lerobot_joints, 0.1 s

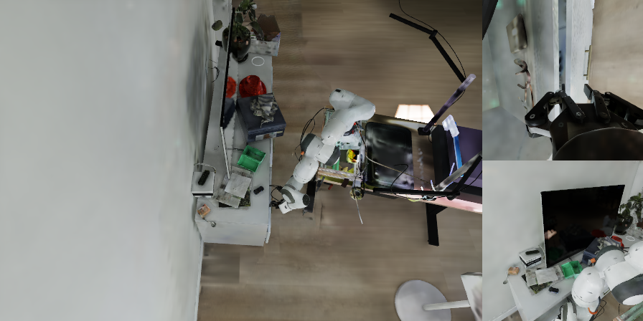R joints 70 87 -9 -83 -88 156 60, 295 415 278, 53 -8 -84, -84 -15 -52, 50. Camera 308 1256 2320, 13 -49 -87, -97 -25 0
{"j1.pos": 69.6, "j2.pos": 86.8, "j3.pos": -9.4, "j4.pos": -83.3, "j5.pos": -88.2, "j6.pos": 156.1, "j7.pos": 59.5, "grip.pos": 57}

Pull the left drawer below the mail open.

{"j1.pos": 68.4, "j2.pos": 89.6, "j3.pos": -9.3, "j4.pos": -80.0, "j5.pos": -87.8, "j6.pos": 156.1, "j7.pos": 58.0, "grip.pos": 57}
